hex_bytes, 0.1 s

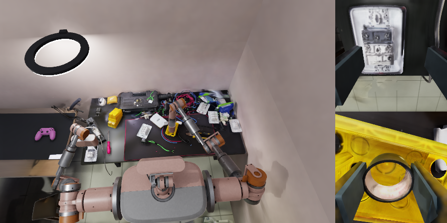R 18 1320 703, 0 100 1, 6 0 100, 40. L -542 1267 529, -1 100 0, 100 1 5, 60. Camera 1353, -1 84 55, 100 1 0

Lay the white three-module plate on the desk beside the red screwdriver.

7F97F681F7F980280B50B8959497DE8037F38603B6
